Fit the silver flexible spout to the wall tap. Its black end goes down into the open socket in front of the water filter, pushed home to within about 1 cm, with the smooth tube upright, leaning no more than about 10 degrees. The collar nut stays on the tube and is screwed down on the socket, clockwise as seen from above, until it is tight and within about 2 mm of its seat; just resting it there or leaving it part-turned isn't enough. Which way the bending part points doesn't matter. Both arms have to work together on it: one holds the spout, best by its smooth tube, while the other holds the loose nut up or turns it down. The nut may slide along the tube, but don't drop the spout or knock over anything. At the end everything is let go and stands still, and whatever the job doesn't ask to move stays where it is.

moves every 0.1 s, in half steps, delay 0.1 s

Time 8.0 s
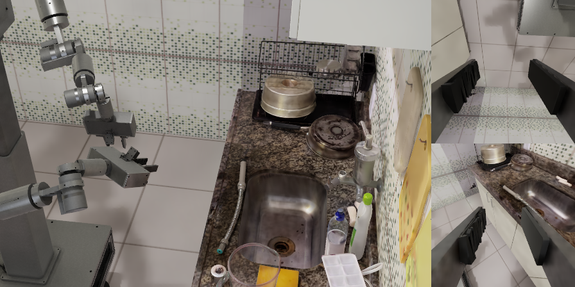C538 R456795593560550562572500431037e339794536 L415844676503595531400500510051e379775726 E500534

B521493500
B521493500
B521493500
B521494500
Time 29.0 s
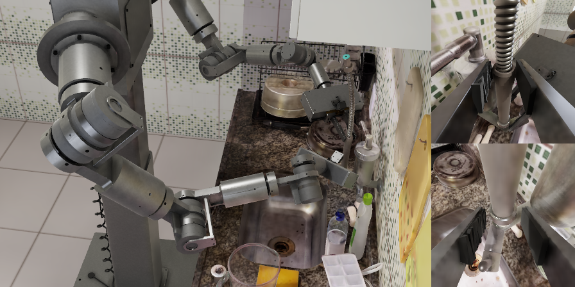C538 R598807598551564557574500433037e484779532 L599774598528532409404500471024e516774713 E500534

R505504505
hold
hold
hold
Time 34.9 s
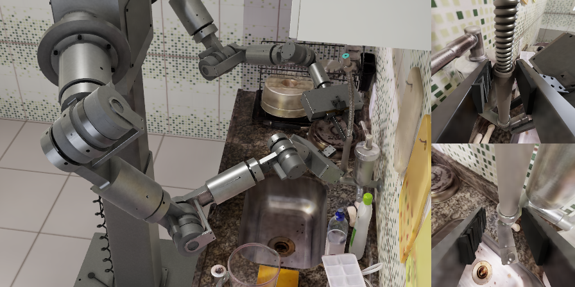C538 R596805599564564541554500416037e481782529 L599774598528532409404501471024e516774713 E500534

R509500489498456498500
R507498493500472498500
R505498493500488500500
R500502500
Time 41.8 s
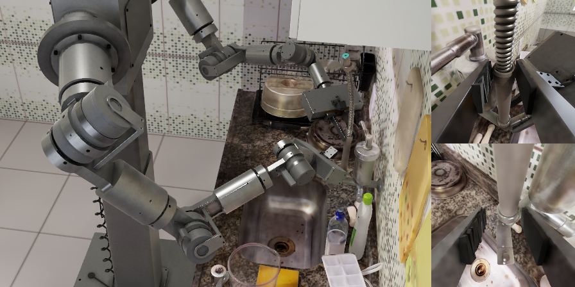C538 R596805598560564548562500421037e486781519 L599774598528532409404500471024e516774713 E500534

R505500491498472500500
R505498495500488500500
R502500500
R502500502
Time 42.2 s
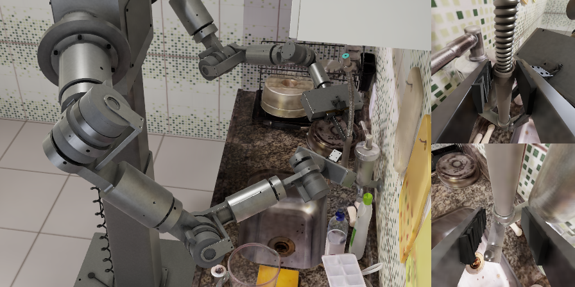C538 R597805597551564557575500433037e492779513 L599774598528532409404501471024e516774713 E500534

R505508509
R510516515
R510514515
R510512513
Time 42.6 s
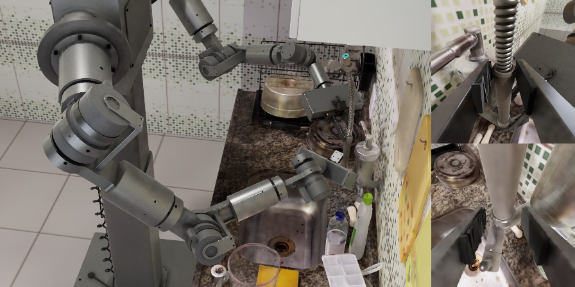C538 R598807599551564557575500433037e492778514 L599774598528532409404501471024e516774713 E500534

R505506507
hold
hold
hold
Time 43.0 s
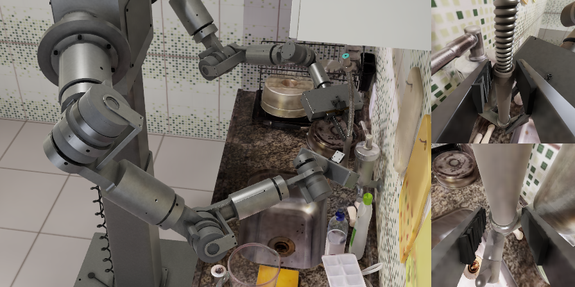C538 R599809600551564557575500433037e493777515 L599774598528532409404501471024e516774713 E500534

R500500500500500500495
R500500500500500500495
R500500500500500500494
R500500500500500500494
R500500500500500500494
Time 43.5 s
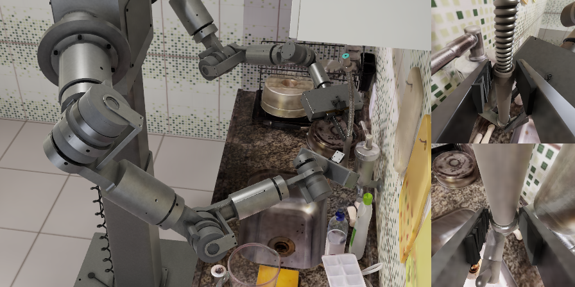C538 R599809600551564557575500433031e493777515 L599774598528532409404500471024e516774713 E500534

R500500500500500500495
R500498500500500500495
R500498500500508500507
R500500500500516500500
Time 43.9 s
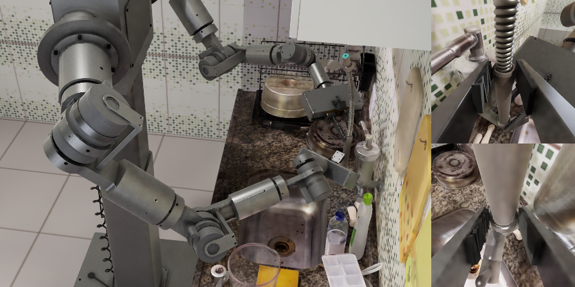C538 R599809600552564556574500432030e492778516 L599774598528532409404500471024e516774713 E500534

R500500500500522500500
R500500500500524500500
R500498502500524500500
R500498500500526500500
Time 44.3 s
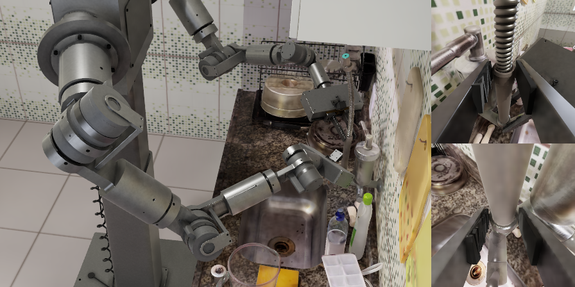C538 R600809600561564547561500421031e489780520 L599774598528532409404500471024e516774713 E500534

R498498502502524500500
R498500502502524500500
R500500500500526500500
R498498502500524500500
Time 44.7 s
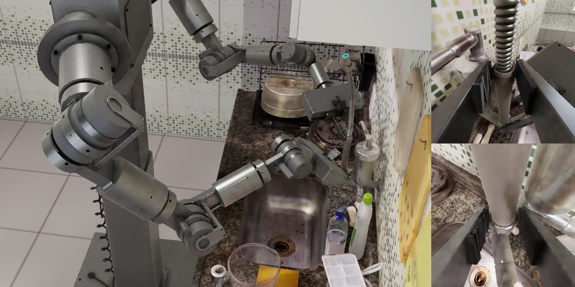C538 R600809600568564536547500412030e485781526 L599774598528532409404500471024e516774713 E500534

R498498502500524500500
R498498502500526500500
R499498504502526500500
R499498504502524500500
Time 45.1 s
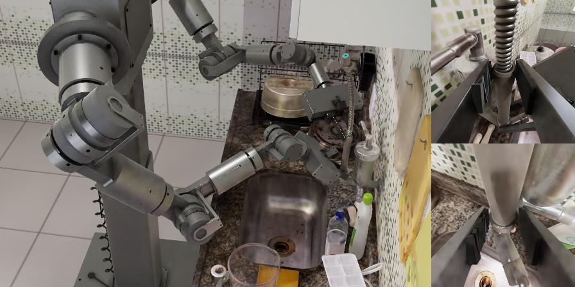C538 R600809599574564520526499403031e481780536 L599774598528532409404500471024e516774713 E500534

R500498502500524500500
R500498502500526502500
R500498502500526502500
R500498502500524500500
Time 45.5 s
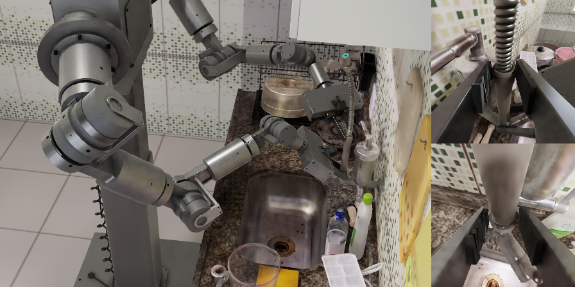C538 R600809599576564505506499400031e480777545 L599774598528532409404500471024e516774713 E500534

R498496502502520498500
R498498502500518500500
R500498502500510500500
R503496504
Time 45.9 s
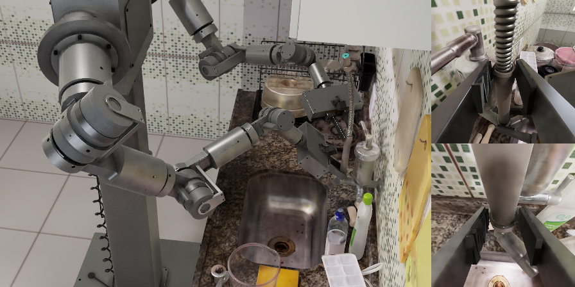C538 R600809599576564493492500400031e481773552 L599774598528532409404500471024e516774713 E500534

R500500500
hold
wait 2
R500498500500506500505
R500498500500510500500
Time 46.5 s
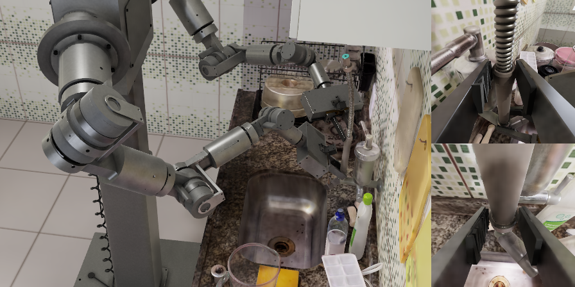C538 R600809599576564492490500400031e481772553 L599774598528532409404501471024e516774713 E500534

R500498502500510500500
R500498500500512500500
R500498500500514500500
R500498500500514500500e521480507
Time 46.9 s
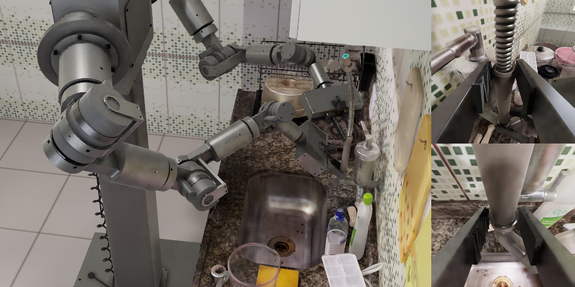C538 R600809599575564485481500402030e483769556 L599774598528532409404501471024e516774713 E500534

R500498502500512500500e523480505
R502496500500512500500
R500498500502512500500
R500498500500510500500
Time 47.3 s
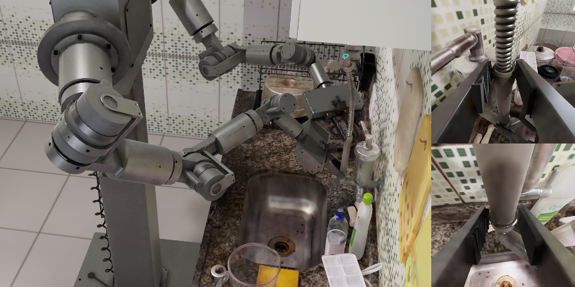C538 R600809599573564478472500404030e486765559 L599774598528532409404500471024e516774713 E500534

hold
hold
hold
hold
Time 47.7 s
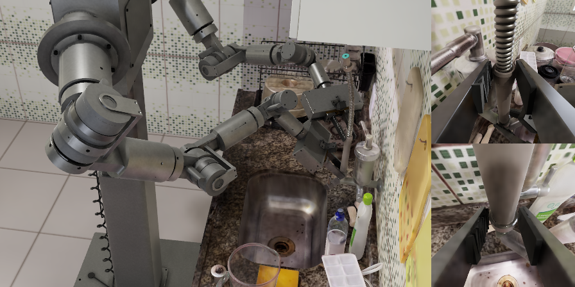C538 R600809599573564476469499405031e487763560 L599774598528532409404500471024e516774713 E500534

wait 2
R502500500500500500514 L500500500498500500517
R502498500500500500506 L500500500498500500517
R500498500 L500500500500500500509
hold
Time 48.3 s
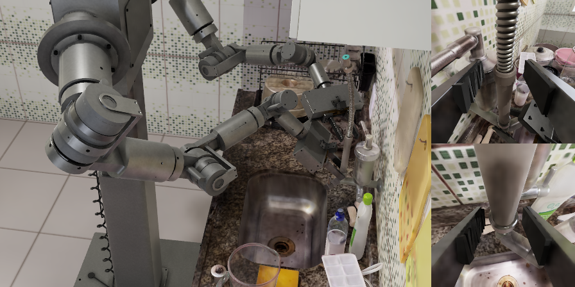C538 R600809599573564476469499405038e487763560 L599774598528531409404501471041e516774714 E500534

hold
hold
hold
R490492503 L497496508
R481484507 L494494517
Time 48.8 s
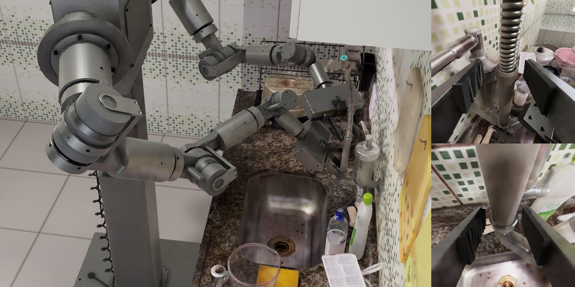C538 R599808599573564476469499405038e486764560 L599774598528531409404501471041e515775714 E500534

R465474509499494494500 L492486531
R451466509498486488500 L488478542
R438470502496474474500e430588429 L489470540
R431474497493464465500e419600394 L490464534
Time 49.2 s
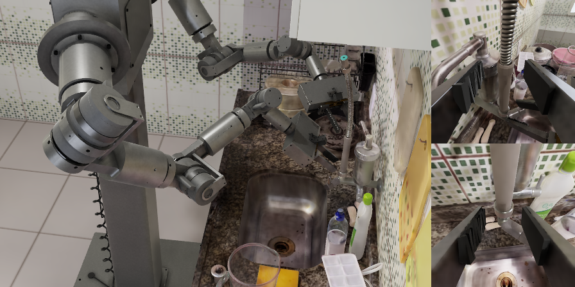C538 R593802601577561479474500403038e480770558 L597771604528531409404500471041e514777717 E500534

R446492489493474475500 L493470523
R465494493496484484500 L496480515
R483496496497492492500 L499490506
R496500499
